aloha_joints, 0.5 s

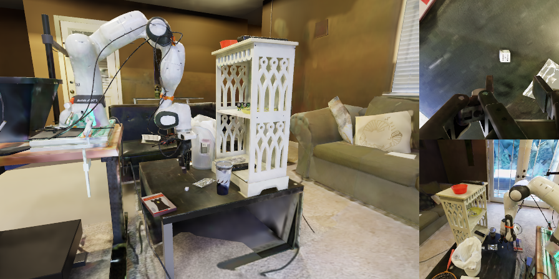R joints -5 60 -5 -130 -3 192 29, 418 -81 114, 3 -6 -100, 54 84 -3, 42. Camera 184 -1166 517, 31 93 -21, 95 -32 0
[-0.088, 1.050, -0.080, -2.263, -0.054, 3.352, 0.511, 0.50]

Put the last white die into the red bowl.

[-0.138, 1.145, -0.054, -2.198, -0.071, 3.399, 0.496, 0.50]
